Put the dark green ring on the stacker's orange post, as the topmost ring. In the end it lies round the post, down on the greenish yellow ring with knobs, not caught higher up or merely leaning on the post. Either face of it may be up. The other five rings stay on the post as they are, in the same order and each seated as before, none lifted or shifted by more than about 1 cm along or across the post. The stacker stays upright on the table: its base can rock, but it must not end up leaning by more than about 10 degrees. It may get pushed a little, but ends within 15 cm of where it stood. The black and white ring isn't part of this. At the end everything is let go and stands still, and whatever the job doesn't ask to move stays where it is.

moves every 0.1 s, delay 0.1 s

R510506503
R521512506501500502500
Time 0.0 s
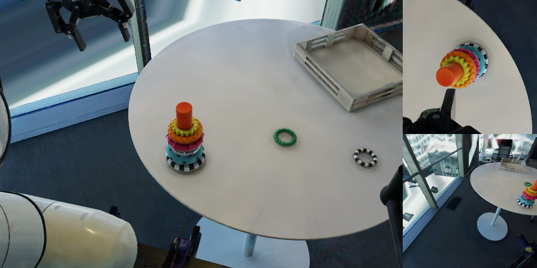C548 R459623414525596487403526504088e439557303

R533519509
R543523511501500503500
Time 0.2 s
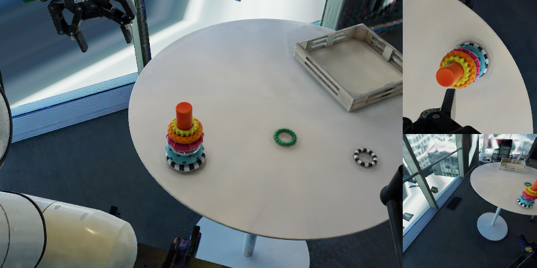C548 R461625415524596488403525504088e439557303

R547525512
R539519510501499501500
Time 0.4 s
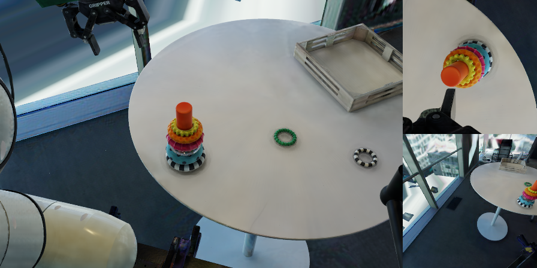C548 R467628416522597488403523505088e440557305

R538519510501498501500
R538519510502498501500
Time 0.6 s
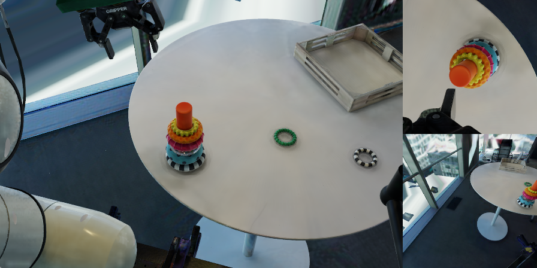C548 R472632418521597488402521506088e441556307

R543520511
R537517509501498501500
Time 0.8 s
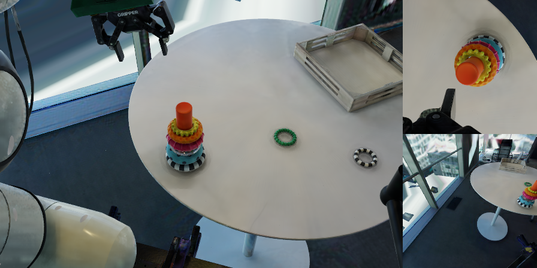C548 R476634419520597489402521506088e442556308

R538518509501498501500
R539519510501498501500
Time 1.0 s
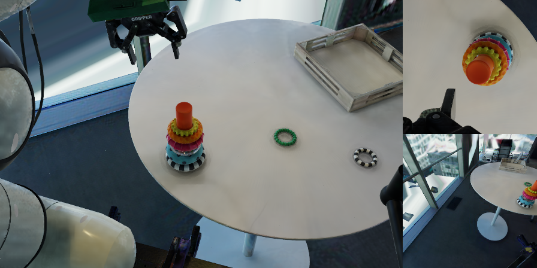C548 R483637420519598490402519506088e443555310

R543522511501498501500
R537518509
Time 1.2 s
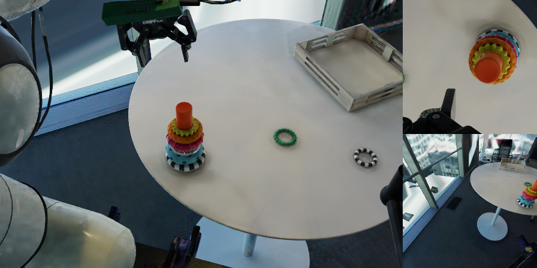C548 R487640422517598490402518506088e444555313

R538519510501499501500
R539520511
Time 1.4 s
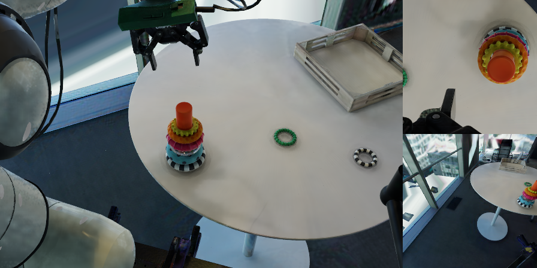C548 R493644423516598491402517506088e446555316

R543521512502499501500
R537517510
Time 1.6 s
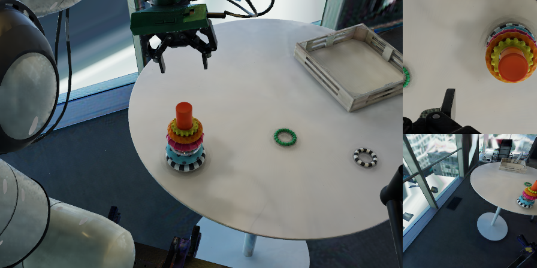C548 R497647424515598492401516506088e447555318

R539518511501498501500
R540518513501498501500
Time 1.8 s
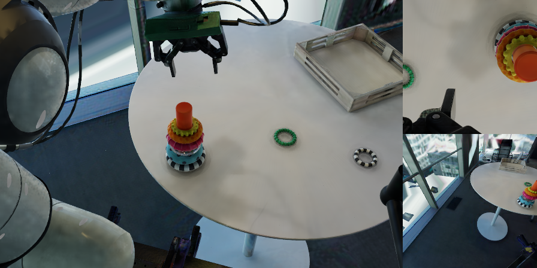C548 R503650425514599492401515507088e449555321

R544520515501498502500
R538516513
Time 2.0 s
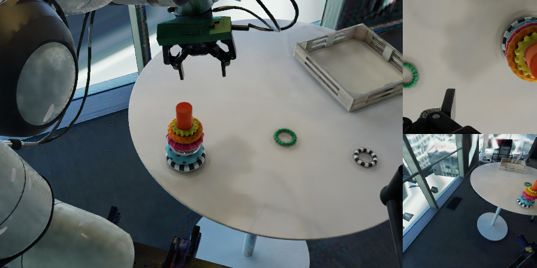C548 R507653426514599493401514506088e451555324

R538518514
R538520515501499502500
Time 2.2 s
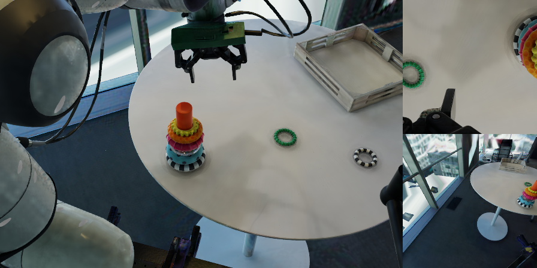C548 R513656427513599493401513506088e453555328

R541523516502499503500
R535519514502499503500
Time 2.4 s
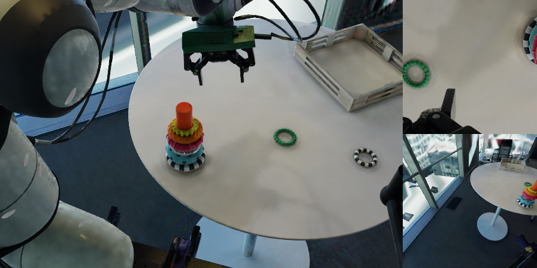C548 R516659428513599493401513506088e455555330

R536520514502499503500
R537521516502499503500
